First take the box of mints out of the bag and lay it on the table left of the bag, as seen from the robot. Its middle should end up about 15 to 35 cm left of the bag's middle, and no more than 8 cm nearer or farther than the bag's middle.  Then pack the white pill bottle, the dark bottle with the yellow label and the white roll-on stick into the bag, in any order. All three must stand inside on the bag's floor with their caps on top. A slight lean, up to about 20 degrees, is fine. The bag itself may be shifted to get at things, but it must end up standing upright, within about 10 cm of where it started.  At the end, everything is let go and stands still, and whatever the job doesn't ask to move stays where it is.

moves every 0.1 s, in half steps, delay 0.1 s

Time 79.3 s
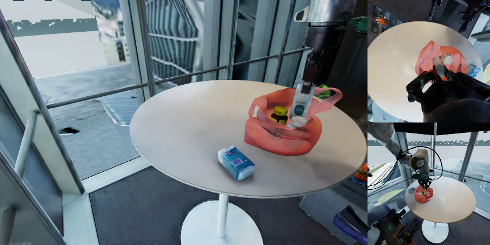C530 R590556376501600499435500424029e640423292

R497572509501506502490
R497576511503506501490
R497572511503506501490
R497568509502506499490
R496548508502506499490
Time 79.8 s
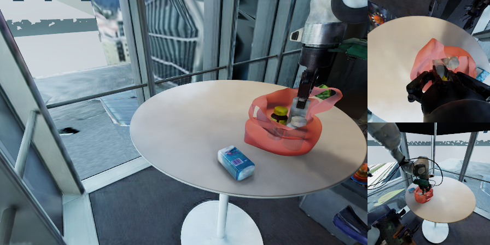C530 R590566376500600498435499424029e638425298

R497530509502506499490
R495514510503506501490
R495514510503506501490
R495514510503506501490
R495514510503506501490
R496514508502504499514
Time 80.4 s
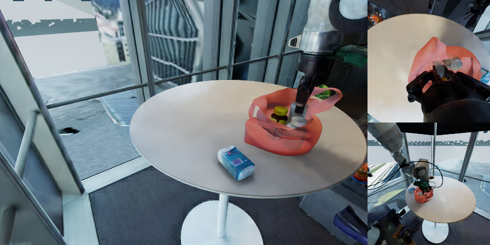C530 R590569377500600499434499425029e637427301

R497514503500502500513
R496514501500502500513
R496510501500500500507
R496502501
R497494503
